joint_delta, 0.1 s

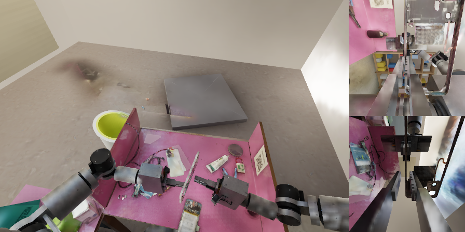R joints 121 -61 0 82 -137 -30 -95, 320 -77 259, 41 91 -1, 1 1 100, 14. L joints -98 -101 124 -71 -89 65 6, 301 -28 259, -18 -98 1, 1 0 100, 3. Torso joints 31. Base. Camera 80 1 847, 68 1 -73, 0 -100 -1

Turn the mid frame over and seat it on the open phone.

R500495501496501502499496 L500500500500500500500497 B500500500
